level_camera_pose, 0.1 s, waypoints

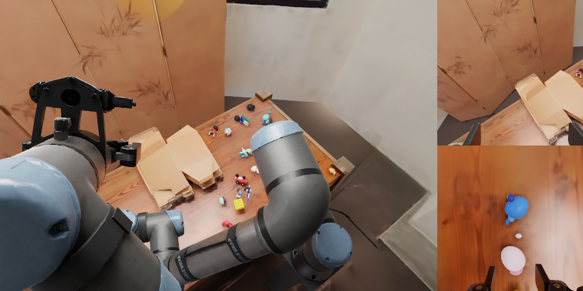R -278 972 160, -9 98 -16, -55 9 83, 45. L -213 368 258, -27 68 68, 96 28 11, 87. Camera 1033, 0 83 56, 100 0 0
R430743290491598484445509583045 L447592314473568568596528511087

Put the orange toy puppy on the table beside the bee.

R430726290490598483445509583045 L447592315473568568596527511088
